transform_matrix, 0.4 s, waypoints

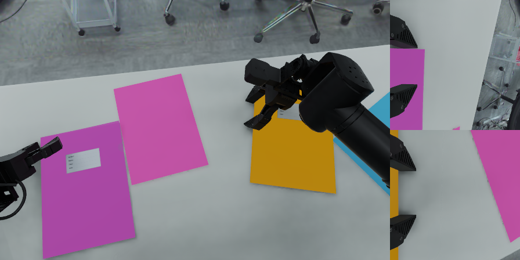R 524 -186 9, 8 36 -93, 97 -24 -1, 72. L 483 381 23, 65 -16 -74, 5 -97 25, 60. Camera 165 12 770, 39 -4 -92, -11 -99 0
right matrix: 0.222 0.971 0.083 0.524 0.901 -0.237 0.363 -0.186 0.373 -0.006 -0.928 0.009; gripper: 0.072
left matrix: 0.757 0.049 0.651 0.483 0.197 -0.968 -0.156 0.381 0.623 0.247 -0.743 0.023; gripper: 0.060

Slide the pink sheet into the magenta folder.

right matrix: 0.220 0.972 0.086 0.526 0.901 -0.236 0.365 -0.179 0.374 -0.003 -0.927 0.020; gripper: 0.071
left matrix: 0.755 0.048 0.654 0.483 0.195 -0.968 -0.155 0.385 0.625 0.244 -0.741 0.035
